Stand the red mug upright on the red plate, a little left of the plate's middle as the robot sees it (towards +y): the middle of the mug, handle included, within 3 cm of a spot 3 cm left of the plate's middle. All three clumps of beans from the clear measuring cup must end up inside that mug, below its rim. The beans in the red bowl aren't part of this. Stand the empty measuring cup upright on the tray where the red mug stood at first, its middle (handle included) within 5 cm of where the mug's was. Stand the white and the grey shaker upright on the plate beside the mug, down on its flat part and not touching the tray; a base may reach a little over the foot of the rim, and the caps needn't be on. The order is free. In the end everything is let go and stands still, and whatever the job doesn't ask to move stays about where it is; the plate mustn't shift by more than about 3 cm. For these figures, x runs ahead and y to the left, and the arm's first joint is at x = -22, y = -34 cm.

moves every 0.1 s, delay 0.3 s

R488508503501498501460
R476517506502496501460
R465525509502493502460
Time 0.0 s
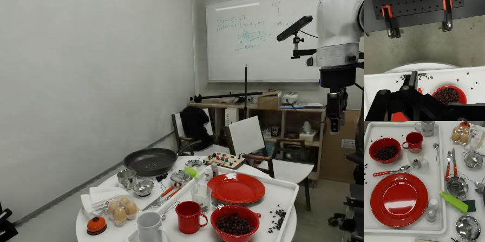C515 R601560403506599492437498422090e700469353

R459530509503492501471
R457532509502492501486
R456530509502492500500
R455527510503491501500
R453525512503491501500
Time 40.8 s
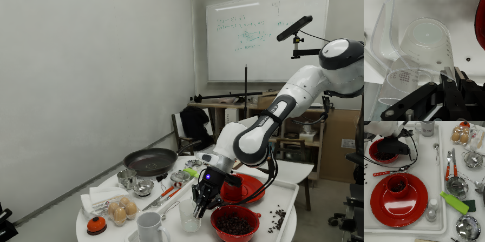C515 R507637427452579460572509431007e631522449

hold
R502500501
R503500500
R504500500
R504500500
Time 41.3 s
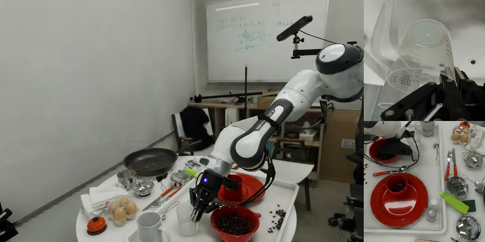C515 R504640427452578460572509431007e629525448

R504500500500500499531
R504500500500500499531
R503500500499500499531
R503499499499500499520
R501498499499500499508
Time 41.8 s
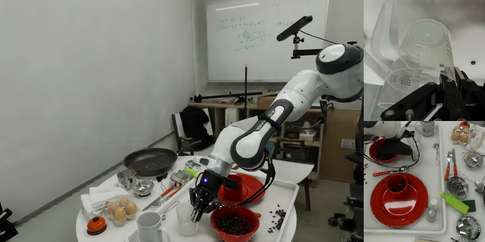C515 R505640427452578460572510432013e629526448

R500497499
R500497499
R499496499
R499496499
R500497500
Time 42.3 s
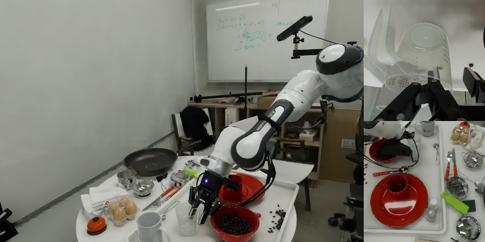C515 R505641427453579460573509432038e629526448

hold
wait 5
R505477504
R511455510
R515455524502502497500
R522465536504505495500
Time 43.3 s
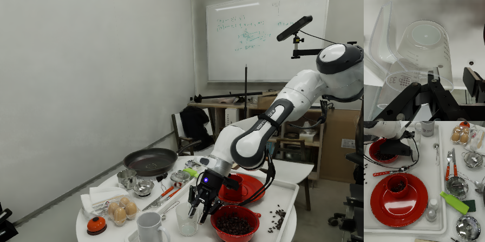C515 R505640427453578460572508431038e630525449

R524480543505507492500
R518491529504505494500
R515499529504506494526
R512503531504507494526
R512505539504508493526
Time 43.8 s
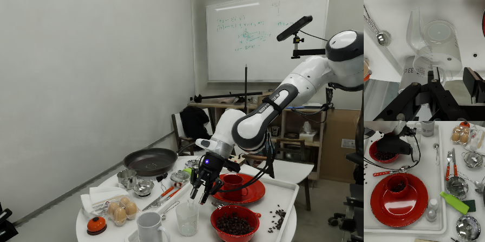C515 R508627439453581464569508428038e636516449

R508504534504507494514
R506502539504507494500
R504501542505508493500
R504501547505509492500
R501500538504507494500
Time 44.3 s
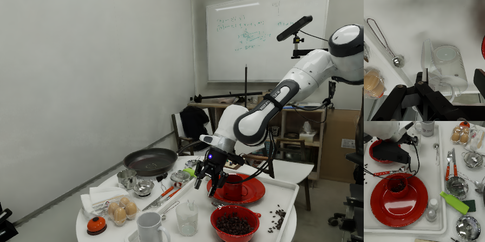C515 R514628450456585471564507424064e637512448

R500499539504507494500
R501500540504507494500
R503501546505509493500
R501500537504507495500
R500500539504507495500
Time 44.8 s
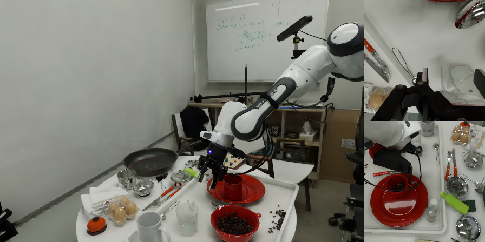C515 R518629465461590479558506419064e635510447

R500500540504508494500
R502501546505509493500
R500499537504507495500
R499499538504507495500
R500499540504507495500
